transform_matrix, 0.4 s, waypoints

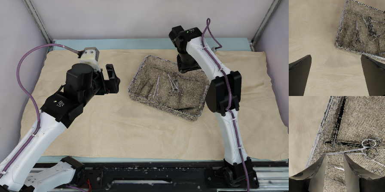R 473 -146 105, 23 -32 -92, -97 -4 -22, 29. L 293 173 271, 87 -24 -44, -15 -96 22, 83. Camera -174 27 934, 52 1 -86, 0 -100 -1
right matrix: -0.031 -0.974 0.226 0.473 -0.946 -0.045 -0.322 -0.146 0.323 -0.223 -0.920 0.105; gripper: 0.029
left matrix: 0.473 -0.154 0.867 0.293 0.127 -0.962 -0.240 0.173 0.872 0.224 -0.436 0.271; gripper: 0.083

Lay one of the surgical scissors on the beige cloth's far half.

right matrix: -0.040 -0.980 0.193 0.468 -0.939 -0.029 -0.342 -0.155 0.341 -0.195 -0.920 0.106
